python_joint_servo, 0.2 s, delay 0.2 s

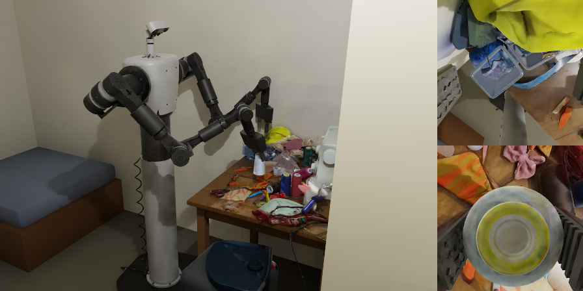R joints -52 103 64 -80 14 96 -18, 567 19 164, 27 29 -92, 78 -63 3, 50. L joints -119 -102 93 -108 16 139 -39, 477 434 179, -3 2 -100, 68 -73 -3, 80. Camera 996 -1736 878, -32 88 -34, 94 35 0
right.servo_j([-0.911, 1.795, 1.117, -1.389, 0.236, 1.673, -0.308])
right.gripper.move(0.050)
left.servo_j([-2.076, -1.788, 1.615, -1.887, 0.271, 2.424, -0.688])
left.gripper.move(0.080)

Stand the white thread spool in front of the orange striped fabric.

right.servo_j([-1.043, 1.875, 0.983, -1.513, 0.169, 1.681, -0.192])
right.gripper.move(0.035)
